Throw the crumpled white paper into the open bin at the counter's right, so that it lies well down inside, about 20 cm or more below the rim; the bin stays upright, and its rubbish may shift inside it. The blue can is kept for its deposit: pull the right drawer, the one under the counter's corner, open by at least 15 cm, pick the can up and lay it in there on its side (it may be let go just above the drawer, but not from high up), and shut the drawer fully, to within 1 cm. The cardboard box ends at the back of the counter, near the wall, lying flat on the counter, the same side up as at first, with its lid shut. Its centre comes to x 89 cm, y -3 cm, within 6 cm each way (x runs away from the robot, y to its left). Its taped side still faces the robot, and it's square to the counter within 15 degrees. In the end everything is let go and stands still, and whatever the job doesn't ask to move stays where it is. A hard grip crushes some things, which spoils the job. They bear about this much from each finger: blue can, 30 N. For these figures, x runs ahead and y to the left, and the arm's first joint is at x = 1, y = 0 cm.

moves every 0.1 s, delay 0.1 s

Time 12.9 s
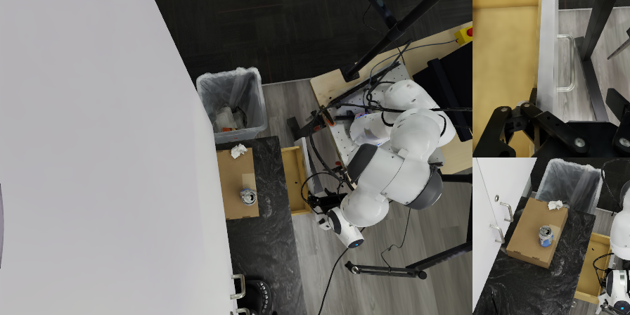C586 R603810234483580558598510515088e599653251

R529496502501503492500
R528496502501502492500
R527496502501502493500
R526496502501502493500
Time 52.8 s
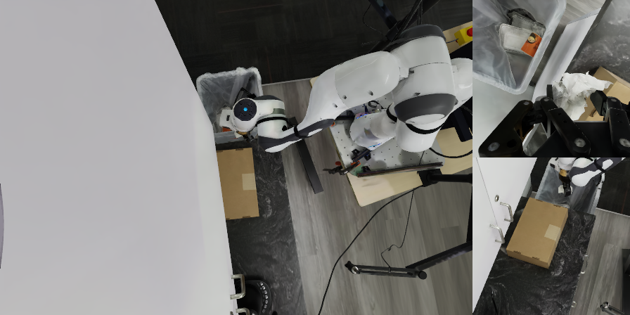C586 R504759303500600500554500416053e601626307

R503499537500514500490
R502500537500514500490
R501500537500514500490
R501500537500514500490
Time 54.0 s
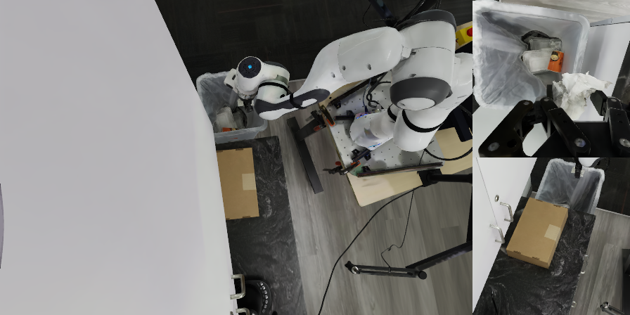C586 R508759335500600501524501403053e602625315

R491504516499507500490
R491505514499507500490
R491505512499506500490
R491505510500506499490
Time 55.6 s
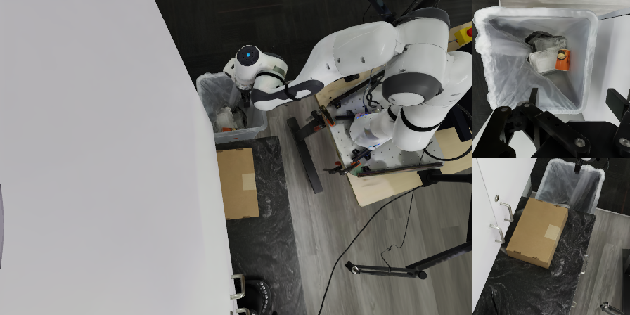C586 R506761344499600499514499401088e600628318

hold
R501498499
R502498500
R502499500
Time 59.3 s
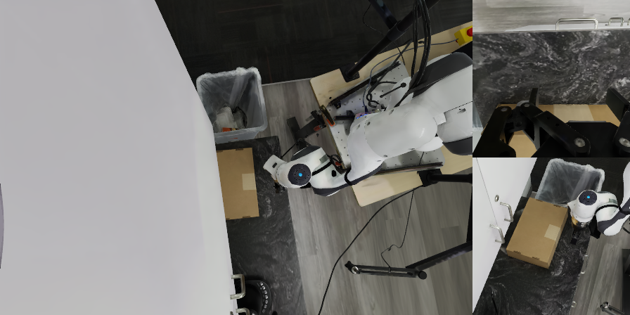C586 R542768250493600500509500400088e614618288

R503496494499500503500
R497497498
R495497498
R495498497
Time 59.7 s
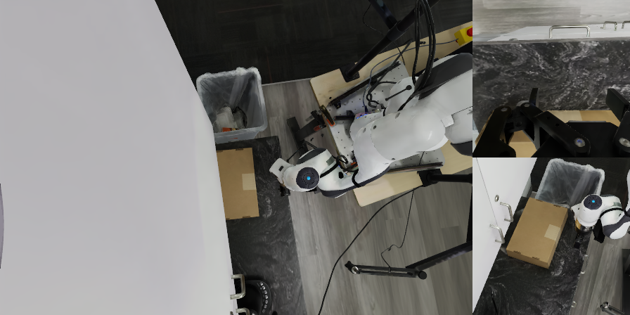C586 R545767248492600499509500400088e617617287

R495498497
R495499498
R497499499
R498500500
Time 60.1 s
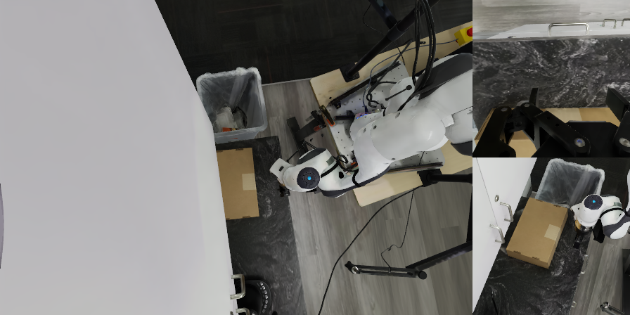C586 R544767248490600499509499400088e617617287

R498500500
hold
hold
hold
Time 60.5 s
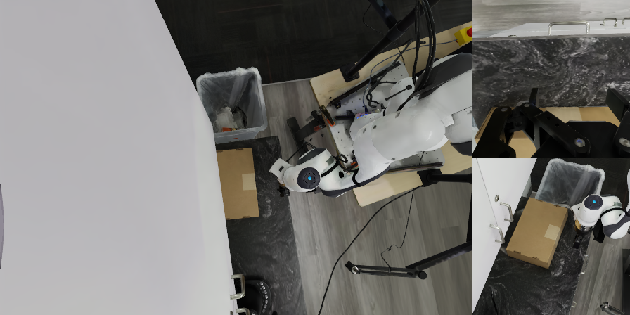C586 R544767248490599499509500400088e616618287

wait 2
R491508498
R483516498500500501500
R475525497
R471533496500500501500
R468538494
R467540493500500501500
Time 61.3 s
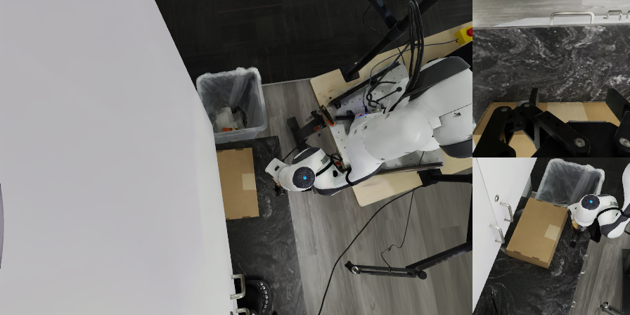C586 R538770248488599499509500400088e612620286

R466537491
R466532491500500502500
R466524491
R467517491
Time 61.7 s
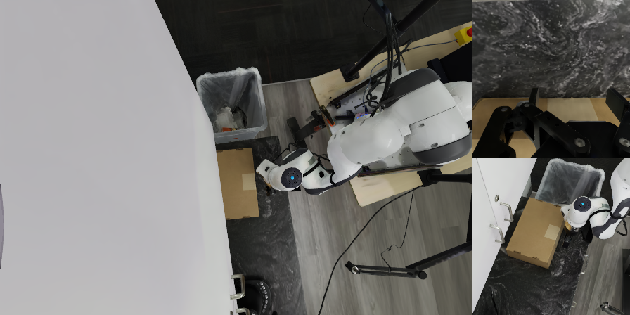C586 R530778248486599498509499400088e602627283

R466512491501499501500
R465510492501498502500
R463510494501498502500
R461510495501497502500
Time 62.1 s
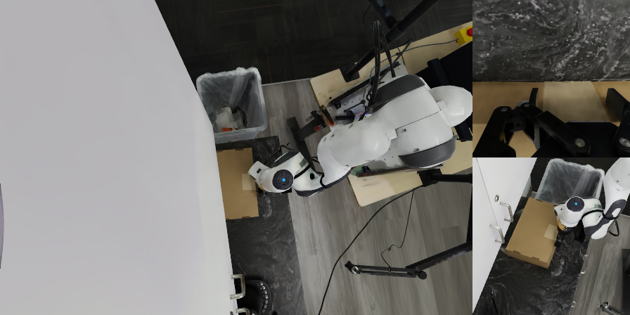C586 R520779245483598497508499400088e598631282

R458510495501497503500
R455510495501496503500
R454510495501496504500
R454510495502495504500
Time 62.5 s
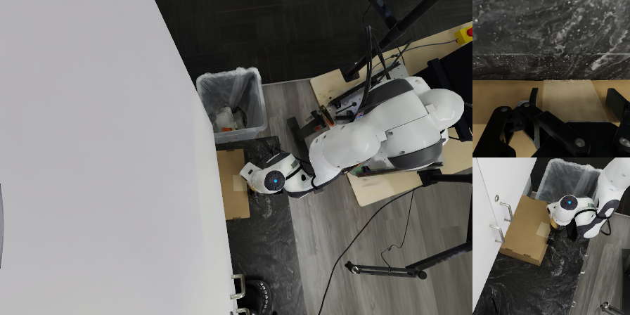C586 R509779244478598496509498400088e594635281

R454510494502496504500
R455511493501496504500
R455511492501496503500
R455511492501496503500
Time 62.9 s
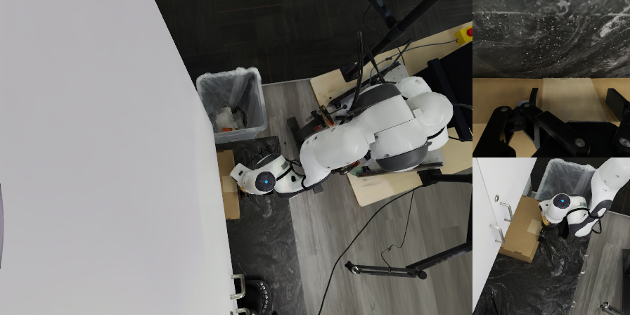C586 R497779243473596496510499401088e590640280

R454511492501496503500
R454511492501497503500
R455512491501497503500
R455512491501497503500
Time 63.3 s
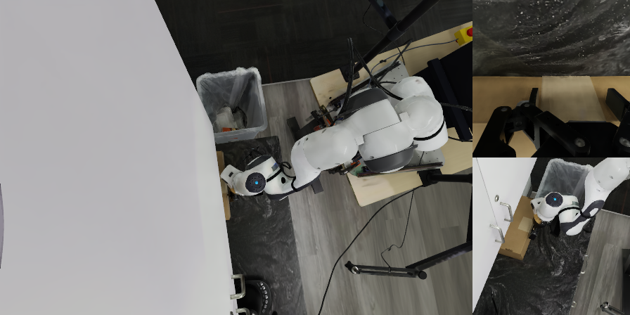C586 R485779241468595495511498401088e586646280

R455513490502497503500
R455513490502497503500
R461513491501497503500
R467513492501497502500
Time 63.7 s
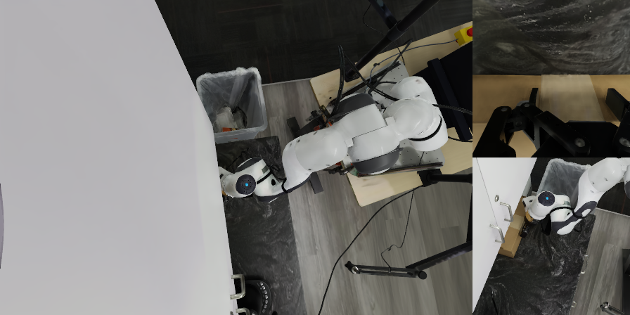C586 R473779239464593495511499401088e582653279

R488506495501498501500
R506499498
R527488501502498500500
R542477503
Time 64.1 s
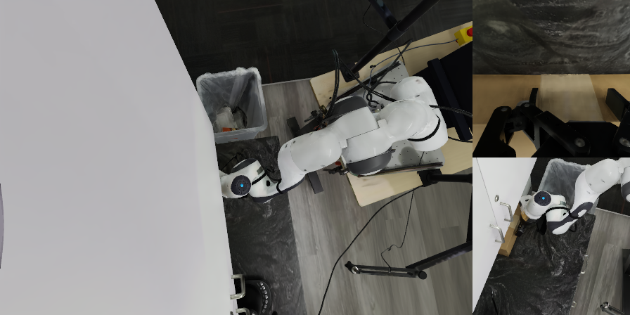C586 R468779238462592494512499401088e580655278

R552472505
R556470507
R546479507
R534488507
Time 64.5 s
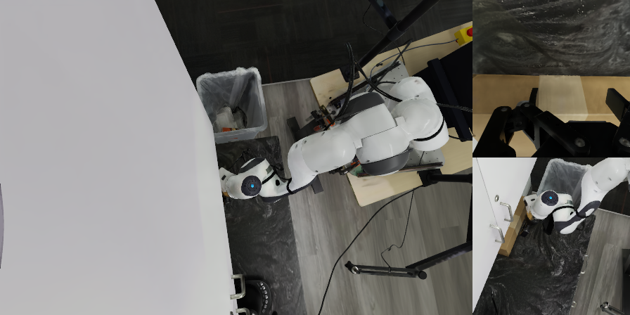C586 R476771238461592494513499401088e586647278

R524497506
R516503504
R513505502
R511505501
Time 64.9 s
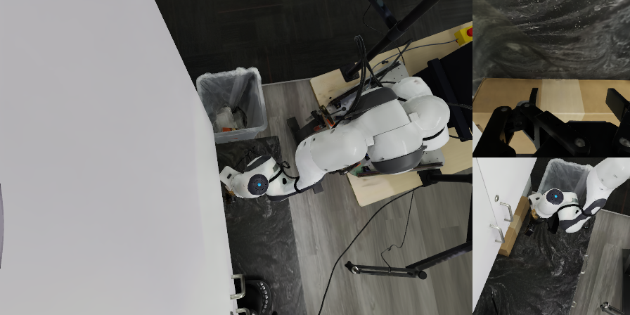C586 R481768240461592495513500401088e589641279

R509503500
R505500499
R502498500
R500498500
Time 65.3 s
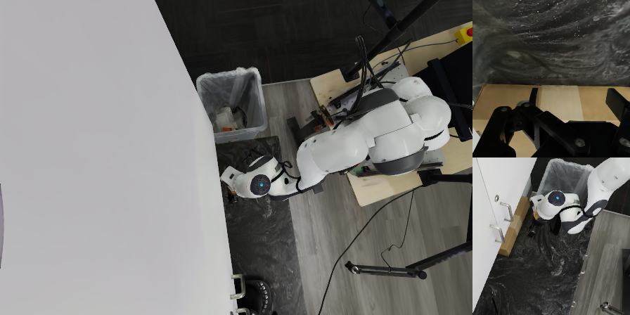C586 R483770239462592495513500401088e590641278

hold
hold
hold
hold
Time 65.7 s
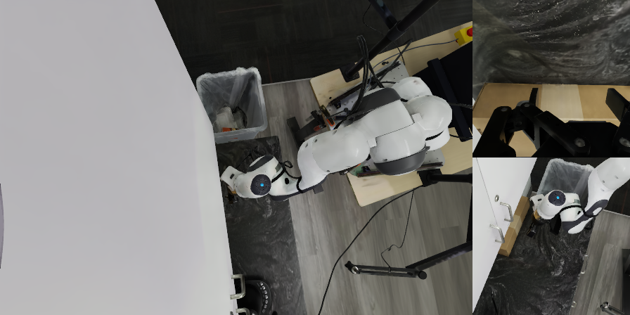C586 R483769240462592495513500401088e590641278

hold
hold
hold
hold
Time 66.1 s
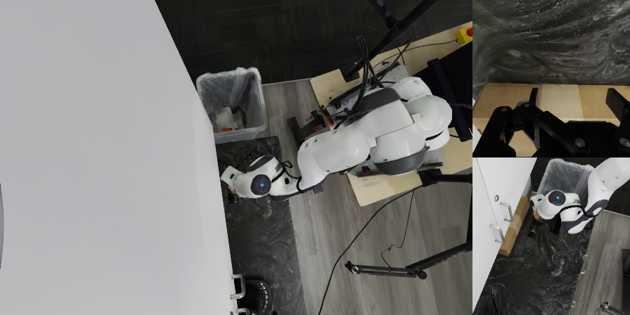C586 R483769240462592495513500401088e590641278

hold
hold
hold
hold
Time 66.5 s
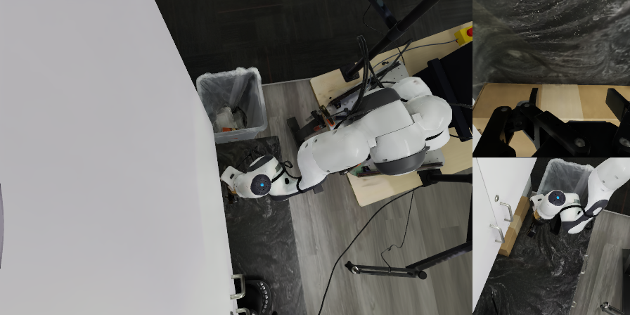C586 R483769240462592495513500401088e590641278

hold
hold
hold
hold
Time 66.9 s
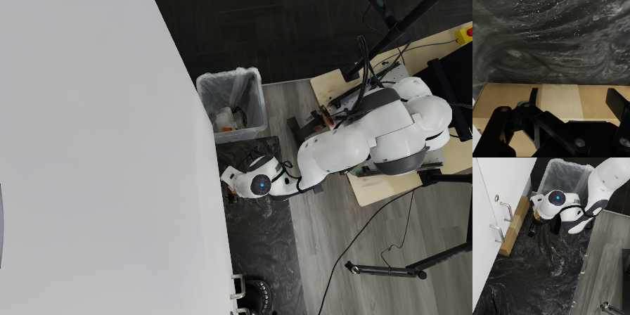C586 R483769240462592495513500401088e590641278

done
